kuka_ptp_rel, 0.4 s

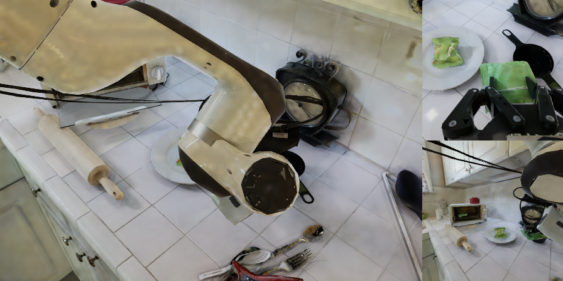R joints -19 29 -21 -109 75 126 60, 609 -314 84, 61 37 -70, 51 -86 -1, 57. Camera 124 -555 659, 59 45 -67, 60 -80 0

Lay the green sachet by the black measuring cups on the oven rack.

PTP_REL {A1 2.55, A2 -3.87, A3 1.28, A4 -3.81, A5 0.56, A6 0.97, A7 -0.13}
GRIP(17.0)
